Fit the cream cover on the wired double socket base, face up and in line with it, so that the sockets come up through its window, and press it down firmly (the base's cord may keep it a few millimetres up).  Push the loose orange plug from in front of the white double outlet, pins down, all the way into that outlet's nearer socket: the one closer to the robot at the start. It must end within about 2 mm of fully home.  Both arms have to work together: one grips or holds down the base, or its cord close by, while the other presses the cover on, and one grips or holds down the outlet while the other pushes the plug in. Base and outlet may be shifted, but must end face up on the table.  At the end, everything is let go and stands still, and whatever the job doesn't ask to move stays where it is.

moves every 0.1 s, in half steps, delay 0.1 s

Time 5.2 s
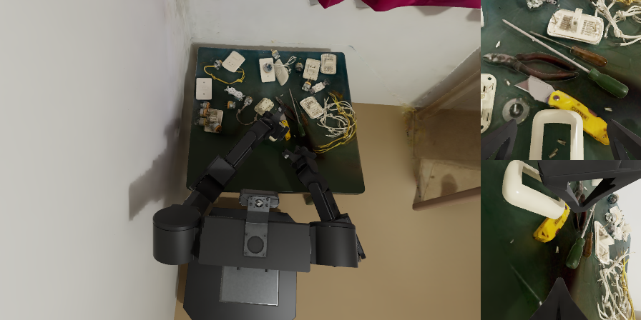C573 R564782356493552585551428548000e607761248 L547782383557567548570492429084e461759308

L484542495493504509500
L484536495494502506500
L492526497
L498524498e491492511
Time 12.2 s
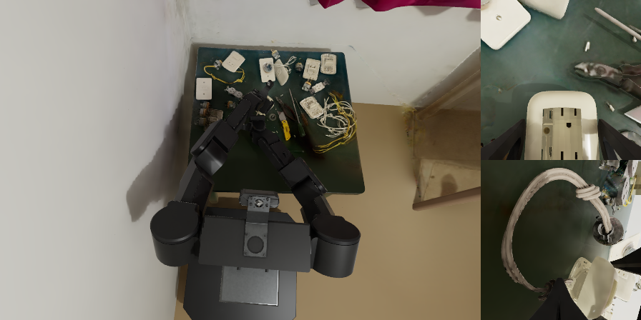C573 R519796398496561579498421561000e574755304 L531791415539580546577500436067e466732334

R522554472490502495500
R522558470488502495500
R524564468485502493500
R526568464485502493500
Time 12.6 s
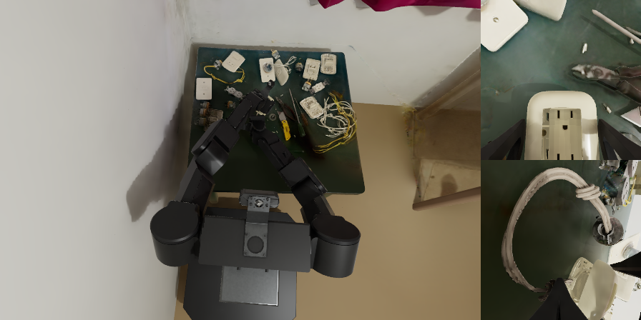C573 R519796398496561579498421561000e574755304 L531791415539580546577500436067e466731334

R525574462483502493500
R527578460483502491500
R527576460483502491500
R527576460483502493500 Le496492506
R527578460483502493500 Le496492506
R527576460483502493500 L492500505504502506500
R527578460481502491500 L498498502
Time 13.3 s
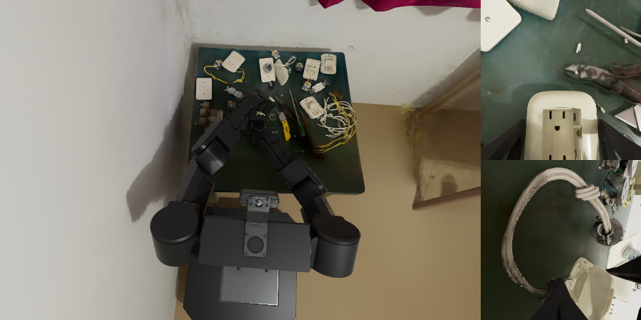C573 R519796398496560580498420560000e574755305 L533791414539580545576499435067e467730334

R527576460481502491500
R527576460481502491500
R527576460483502493500
R527576460483502493500
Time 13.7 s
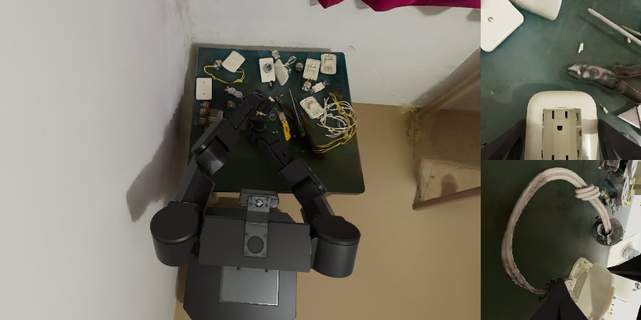C573 R519796398496561580498420560000e574755305 L532791414539580546576500435067e467730335

R527576460481502491500
R527578460481502491500 L504498500
R527576460483502493500
R527576460483502493500
R527576460481502491500
R527576460481502491500 L502504500
R527576460483502493500 L500510502498498500500
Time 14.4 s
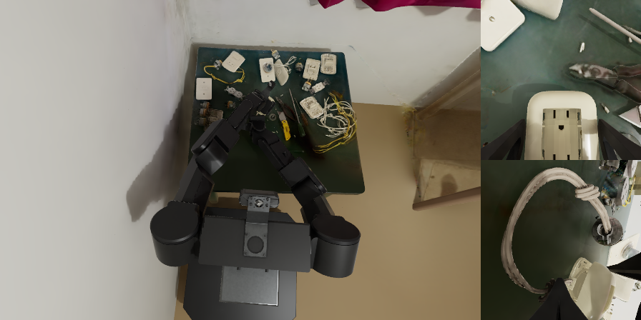C573 R519796398496560580498420560000e574755305 L532791415539580546576500435067e466730335

R527576460483502493500 L500512502
R527576460481502491500 L494518502
R527578460481502491500 L504520496
R527576460483502491500 L504518494
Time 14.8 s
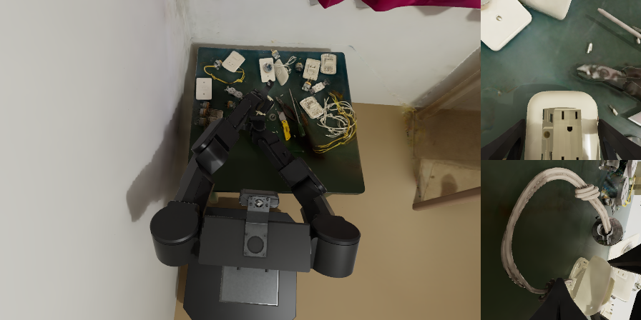C573 R519796398496560580498420560000e574755305 L531792416539579547577500436067e467729335

R527576460483502493500 L500514494
R527576460481502493500 L496510498
R527576458481502491500 L498510498
R527576460483502491500 L496510498
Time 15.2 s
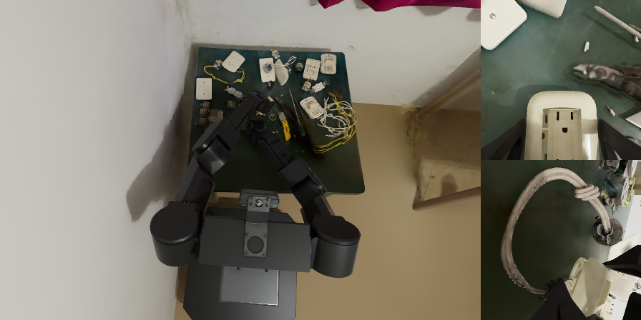C573 R519796398496560580498420560000e574755305 L532793415539580546577500436067e468729335

R527576460483502493500 L498510496
R527576460481502493500 L496510498
R527578458481502491500 L496508498
R529576460483502491500 L496506498
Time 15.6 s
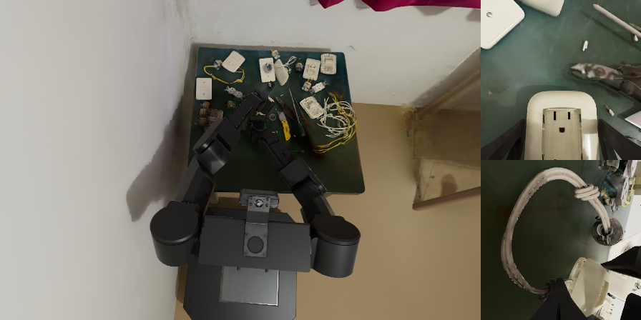C573 R519796398496560580498420560000e574755305 L532793415539580546577499436067e468729335

R527576460483502491500
R527576458481502491500
R527578458481502493500
R525576460481502493500 L491518491496500504500
R527576460483502491500 L483536483490498507500
R527576460483502491500 L479544479489498509500
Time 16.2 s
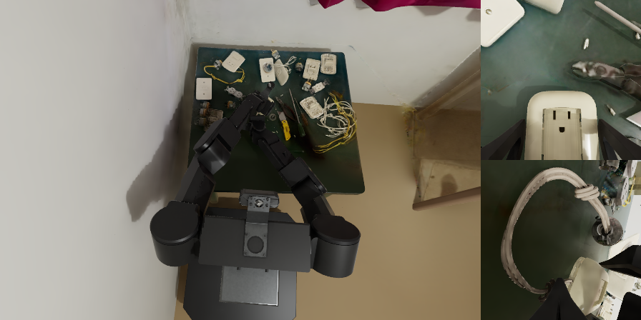C573 R519796398496560580498420560000e574755305 L532794415538580546577499436066e469729335

R527578458481502493500 L470556476487496509500
R527576458481502493500 L470562472487496509500
R527576460483502491500 L472560470487498509500
R527576460483502491500 L470562468487498509500
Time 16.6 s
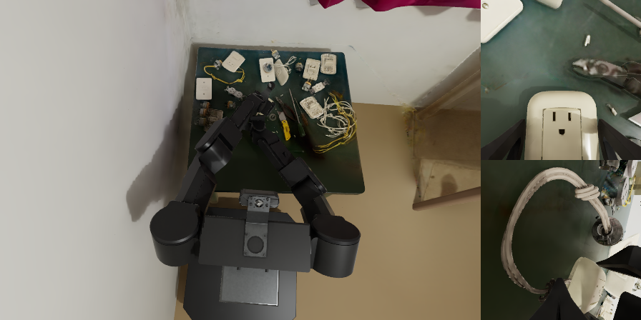C573 R519796398496560580498420560000e574755305 L532795415537582544577499437066e470728335

R527576458481502493500 L468568466487498509500
R527576458481502493500 L463572464485496511500
R527576460483502491500 L461576463483496511500
R527576460483502491500 L461582459483496511500
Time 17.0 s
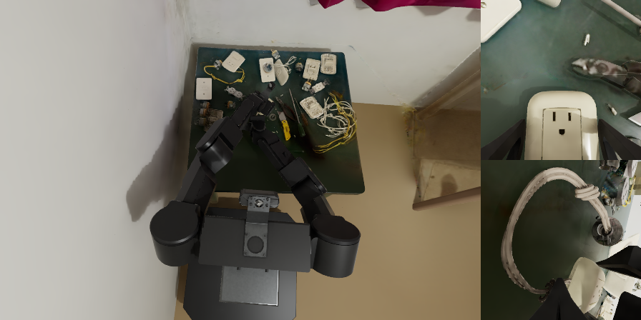C573 R519796398496560580498420560000e574755305 L532795415537582544577500436066e471727336

R527576460481502493500 L457586457483494511500
R527576458481502493500 L457590455483494511500
R527576460483502491500 L457588455483496511500
R527576460483502491500 L457588453483496511500
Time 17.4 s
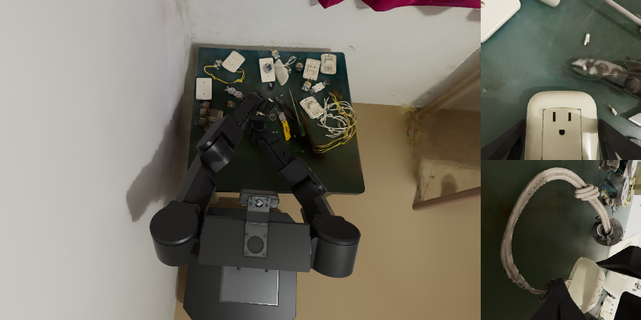C573 R519796398496560580498420560000e574755305 L532795415536583543577499436066e472726336

R527576458481502493500 L457588453483494511500
R527576458481502493500 L457588453483494511500
R527576460483502491500 L457588453485494511500
R527576460483502491500 L457588453483496509500
R527576458481502493500 L457588453483496509500
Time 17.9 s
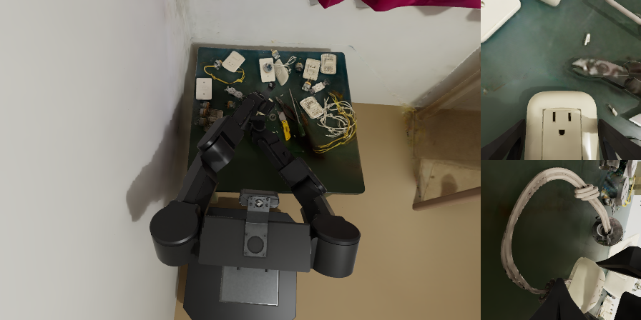C573 R519796398496560580498420560000e574755305 L532795415536583543577500436066e472726336

R527576458481502493500 L455588455483494509500
R527576460483502491500 L455588455483494511500
R527576460483502491500 L455588453483494511500
R527576458481502493500 L457588453485494509500
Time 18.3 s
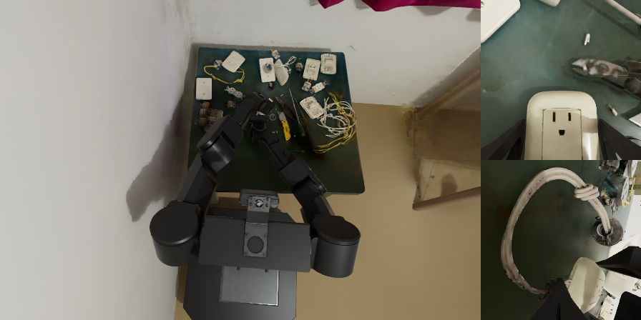C573 R519796398496560580498420560000e574755305 L532795415536583543577500436066e473725336

R525576458481502493500 L457588453485494509500
R527576460483502491500 L470564466488496507500
R527576460483502491500 L482538477492498505500
R525576458481502493500 L493516490496500502500
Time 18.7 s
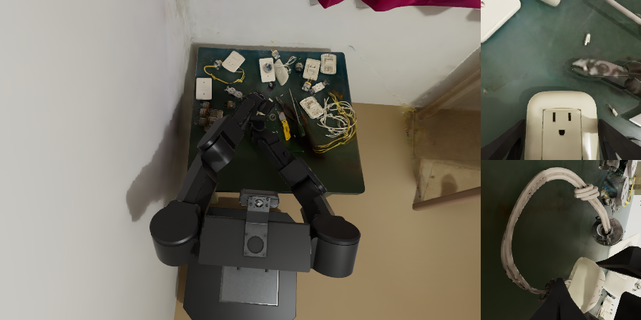C573 R519796398496560580498420560000e574755305 L532795415536583543577500436066e473725336

R525576458481502493500 L506492502500502500500
R527576460483502491500 L504494504500500500514
R527576460483500491500 L500498502500500500514
R525576458481502493500 L496502502500500500510
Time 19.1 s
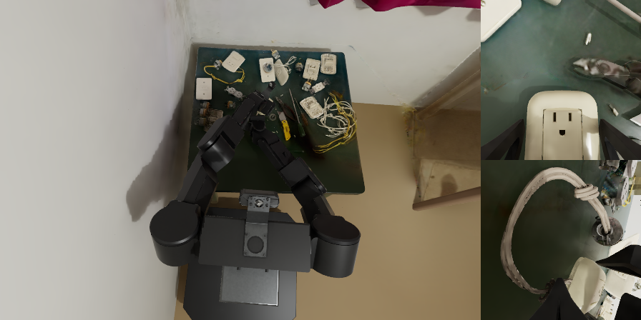C573 R519796398496560580498420560000e574755305 L532795415535583543577500437073e473725336

R527576458481502491500
R527576460481502491500
R527576460481502493500 L500496502
R527576460483502493500 L502494502
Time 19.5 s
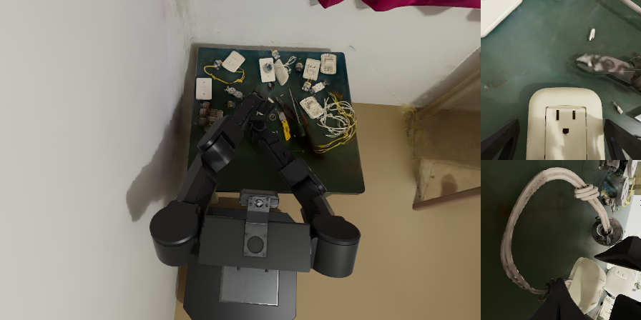C573 R519796398496560580498420560000e574755305 L531796415535584542577500437079e472725336

R527576460483502491500 L502494502
R527576460481502491500 L504494502
R527576458481502493500 L502496502
R527576460483502491500 L502496502
R515538481492500497500 L498450502
R500498500500500500500 L496406500498498500500
R505476486 L479404511503492492494
R512456469 L453440513501484492494
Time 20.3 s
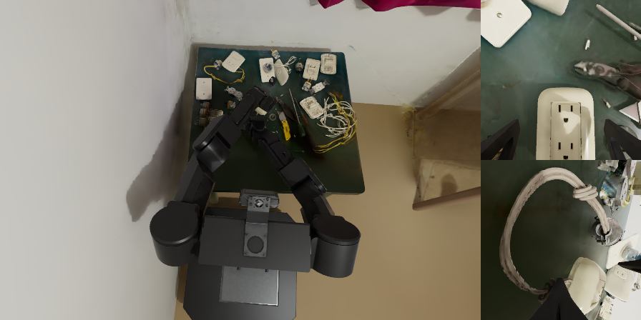C573 R519796398497561579497421561000e574755304 L530785416532585542578501438078e467727336

R511446463 L444480502496480494488
R528462448501500508500 L434498501492478495488
R537480433497500510500 L432500505491478493488
R545488423495500508500 L424498509493476492488
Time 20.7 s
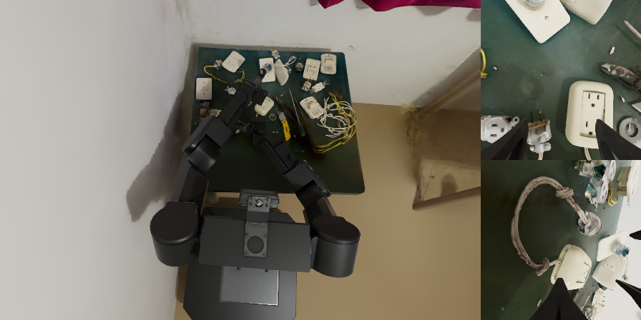C573 R520787390495561579497421561000e578756301 L519778418528585544586498449061e458729335

R531492452496500506500 L448504504496484496488
R530488468495498512500 L450508501494484496488
R536492467487498519500 L442508502492478495488
R558490462487498519500 L428502507494476494488
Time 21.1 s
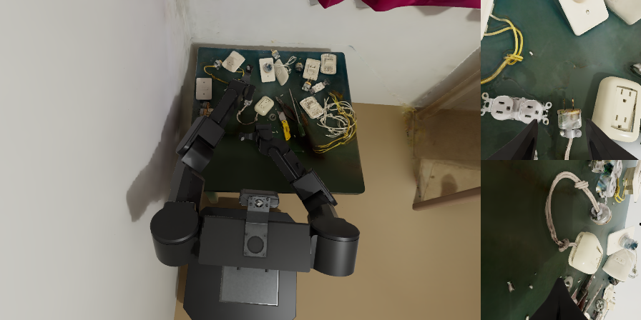C573 R523786381489565575501424565000e585759293 L508777420524586545592495461042e452730334

R546500473493500511500 L442508504496484496488
R539500477493500511500 L442508504494482496488
R532500474487496519500 L440508500492478495488
R546498471485498519500 L428506505492476495488
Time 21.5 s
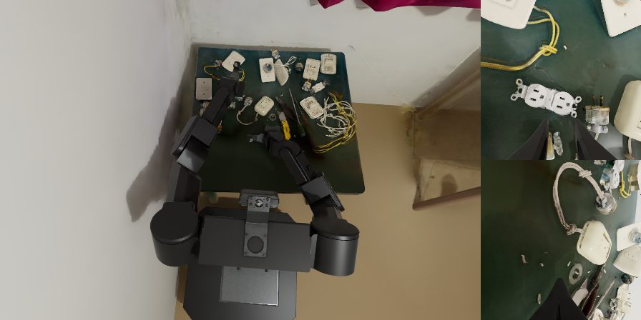C573 R529785376479568570507430571000e592759289 L496776422520587545596492474022e447731334

R549504483491502509500 L444508504494484496489
R545500479489498515500 L452534501494486498491
R546498465482494525500 L460556501494486496494
R574498463480498525500 L466554496492488499500
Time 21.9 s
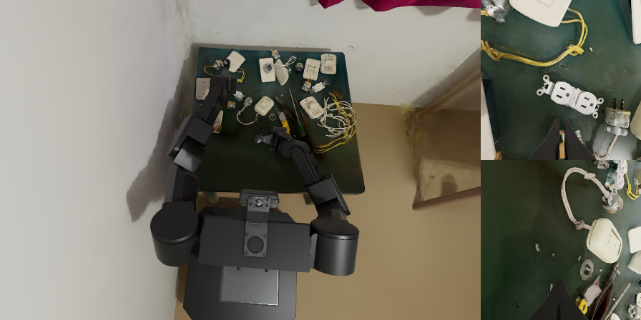C573 R533784372467571562513438578000e598758285 L487777424517588545598490484002e444731333

R580500464480498525500 L479540489492494501500
R570498463480496527500 L493522490
R568500463478496526500 L495518492
R574506463478496526500 L495518492
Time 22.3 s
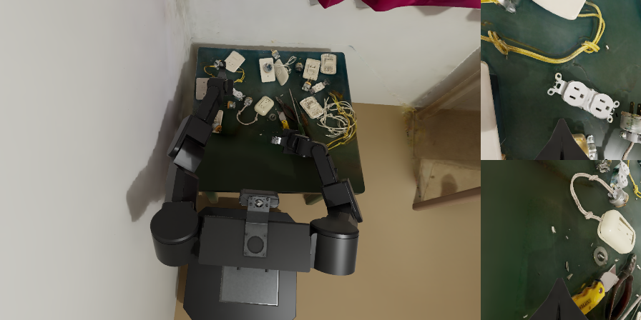C573 R542782365448570550519453586000e608754279 L484780425515588544599489487000e444731333

R572506463478496526500 L495518492
R572510465477498522500 L495518492
R562510472479500519500 L498514494
R550508476483500515500 L500504498
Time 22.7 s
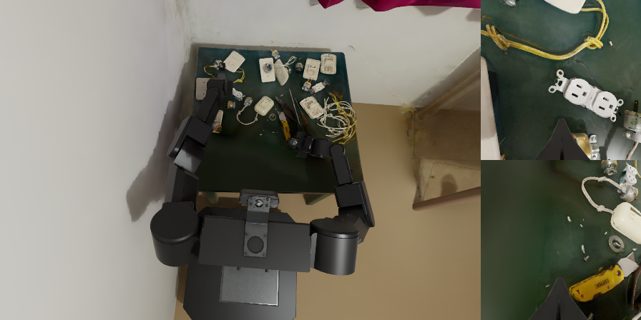C573 R552781359433565537521469593000e616750275 L483782424515589543599489488000e444731333

R537508483491502509500
R531502488492502507500
R529500484491500509500
R533502484491500509500
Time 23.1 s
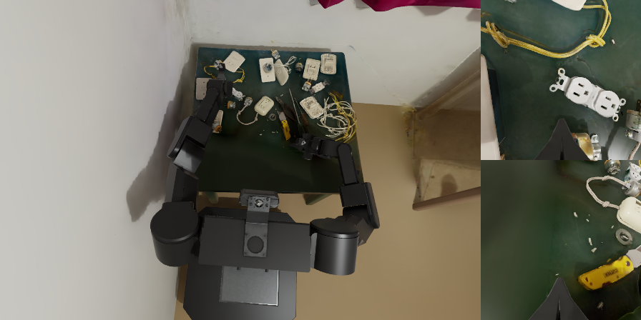C573 R556781356427561531521477595000e619748274 L483783424515589543599489488000e444732333

R533502490492502507500
R531498490494502506500e528476494
R527498490494500506500e528472496
R531506484492498503500
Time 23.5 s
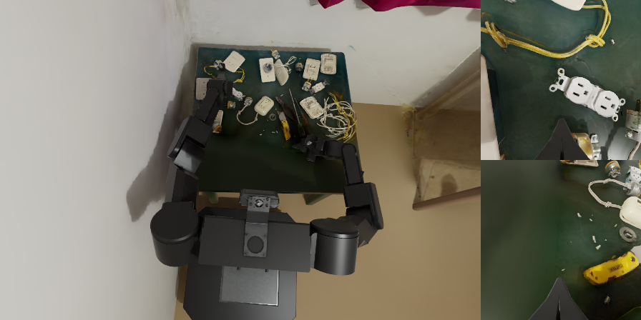C573 R559781354423558528522483596000e621746273 L483783424515589543599489488000e444732333

R518500493494500504500
R512498497
R510498497
R510498497
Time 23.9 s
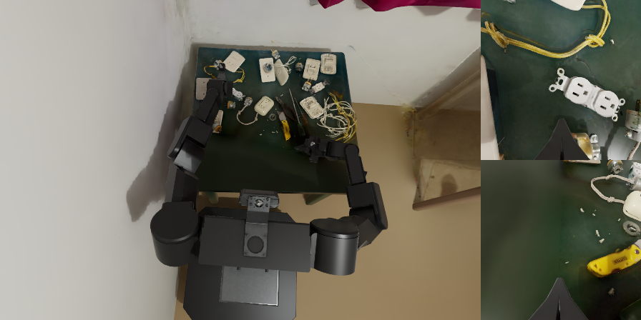C573 R561781353422557526522486596000e623744273 L483783424515589543599489488000e444732333

R510496497
R510498497
R508498497
hold
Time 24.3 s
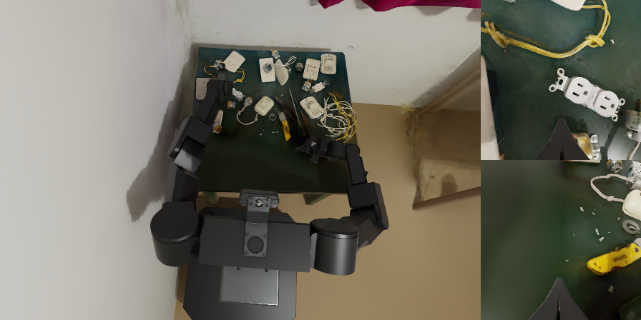C573 R562781353422557526522486596000e623743273 L483783424515589543599489488000e444732333

hold
hold
hold
L506530502
L514560501
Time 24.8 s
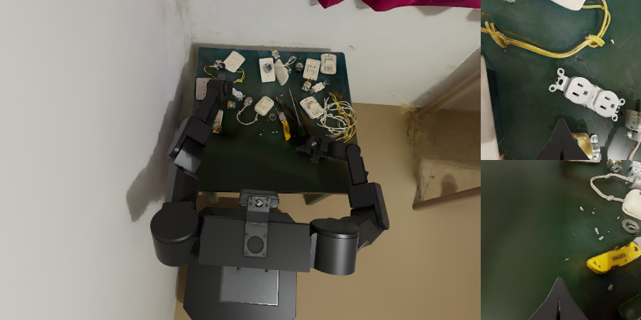C573 R562781353422557526523486596000e624743273 L483783424515588544599489488000e444732333

L510560493
L498552494494496500500
L490544503
L491534513506496502500
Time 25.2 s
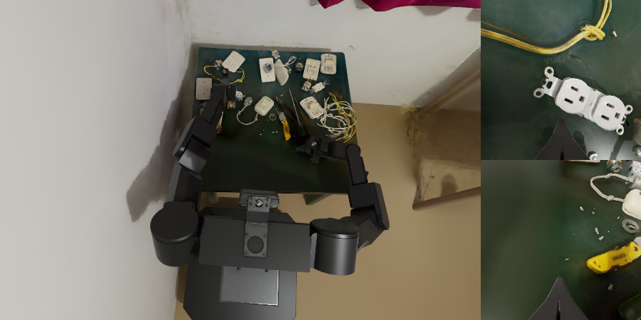C573 R562781353422557526523486596000e624743273 L486793424516588544599488487000e449732333

L502516524514496499500
L510502531522496498500
L508498534524496498500
L512502527524496498500
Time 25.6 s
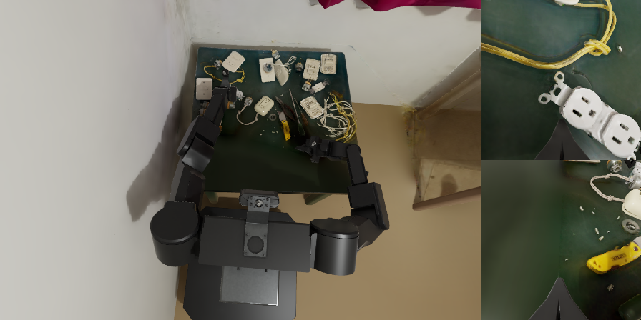C573 R562781353422557526523486596000e624743273 L488795429517581556599488488000e453731334

L512506525524496498500
L517506521524496498500
L519504517522494498500
L511504507510496499500
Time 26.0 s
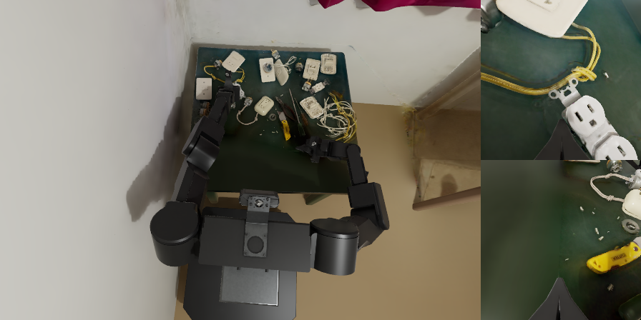C573 R562781353422557526523486596000e624743273 L492795435517568571599488488000e458730335

L500506500
L484474499494494500500
L479446493490490499500
L502428498495490490512
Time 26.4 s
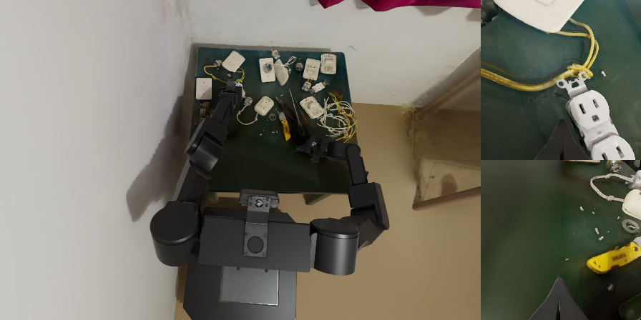C573 R562781353422557526523486596000e624743273 L493794433514571569599488493000e459731335

L510442495491488491512
L524458496489490491528
L530468498491490493521
L534474496491490493532
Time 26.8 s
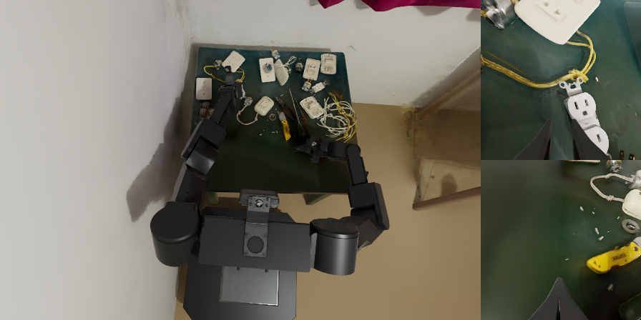C573 R562781353422557526523486596000e624743273 L493787431511576564599483503024e456734333

L536466500491492493522
L520472505496496494512
L509480509
L496492506
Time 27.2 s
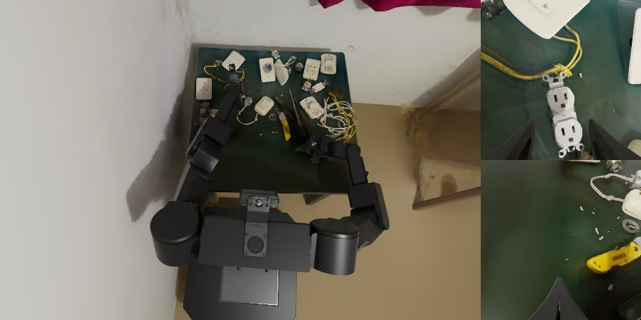C573 R562781353422557526523486596000e624743273 L498784430511579560598480509050e460732334

L496496502
L496496502
L496496502
L494498502
L496498502
L498498502
L500496502
L498496502
hold
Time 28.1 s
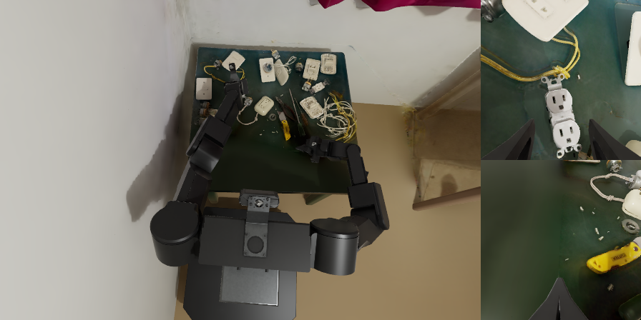C573 R562781353422557526523486596000e624743273 L499783431511579560598480509050e460731334

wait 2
L508518499502498502500
L514532501504498504500
L518544495500500504500
L521542489
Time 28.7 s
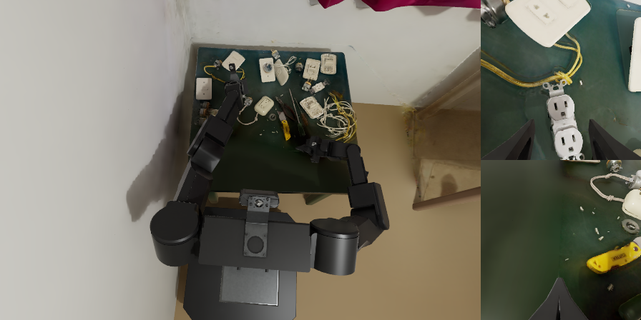C573 R562781353422557526523486596000e624743273 L499785432509577564598481509050e462731335

L507534491
L498526496
L496524498
L502524496
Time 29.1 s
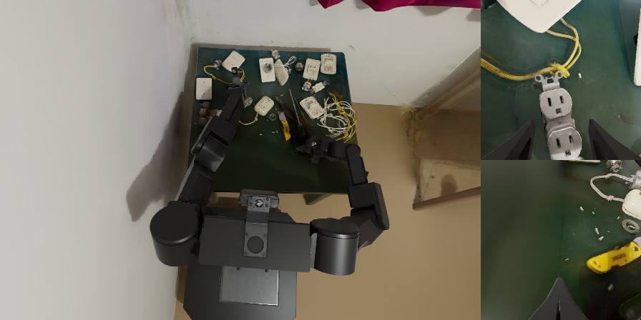C573 R562781353422557526523486596000e624743273 L500790432509577563598481509050e465729335

L504524494
L501524492
L500520494
L500514496
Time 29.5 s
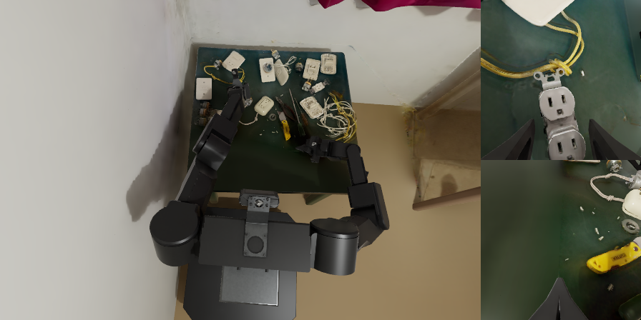C573 R562781353422557526523486596000e624743273 L501793432509577563598481509050e467727336

L502508496
L506504496500500500492
L506506494500500500492
L506506494500500500485
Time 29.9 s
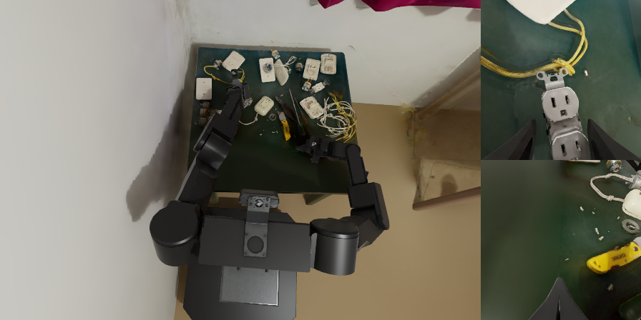C573 R562781353422557526523486596000e624743273 L500793432508577563598482509045e468726337

L506504498500500500485
L504506496500500500485
L502508494498500500485
L500506496498500500492
